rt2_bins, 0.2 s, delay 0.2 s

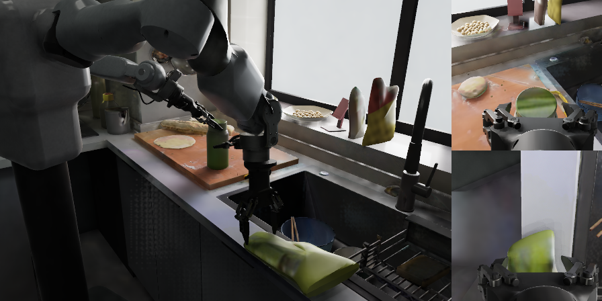R 194 -557 38, -13 -14 -98, 94 -33 -8, 89. L 524 -201 175, 56 -57 -60, -71 -70 0, 89. Camera -490 -921 553, 77 53 -35, 56 -83 0

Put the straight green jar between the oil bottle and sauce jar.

0 127 128 123 128 129 128 12 129 128 129 128 127 128 12
